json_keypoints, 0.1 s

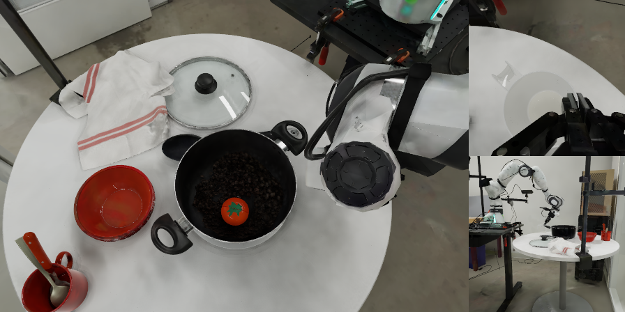R 446 215 98, -57 3 -82, 16 98 -8, 6. Camera 819 209 663, -31 -33 -89, -73 69 0
{"arm": {"points": [514.5, 211.6, 196.1, 443.5, 202.2, 99.0, 447.8, 227.8, 96.8]}}

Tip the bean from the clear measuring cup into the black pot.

{"arm": {"points": [513.1, 212.4, 185.2, 442.6, 203.0, 88.0, 445.6, 222.7, 86.0]}}
